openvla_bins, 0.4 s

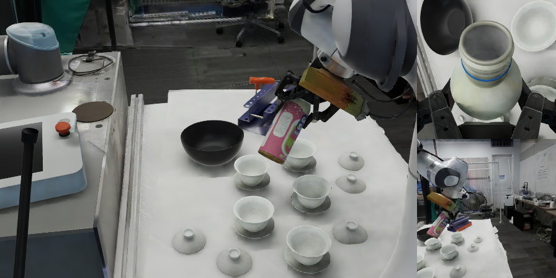R 190 -50 1048, -41 62 67, 88 47 10, 67. Camera 732, -4 -83 -55

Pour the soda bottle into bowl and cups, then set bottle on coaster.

121 145 130 84 108 162 79
